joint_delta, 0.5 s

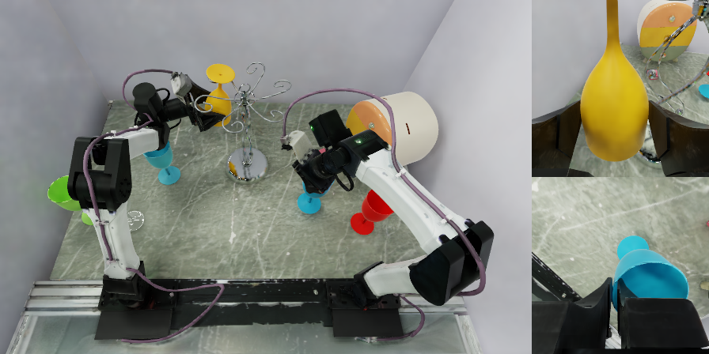R joints 28 81 75 -61 -12 -24, 249 -151 187, 25 36 -90, 81 -59 -1, 5. L joints -5 120 77 52 66 -6, 502 111 227, 33 -94 8, -94 -33 -3, 80. Camera -124 -4 854, 52 -4 -86, -1 -100 4

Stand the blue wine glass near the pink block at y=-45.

R500500500500500500495 L509498493507494504459
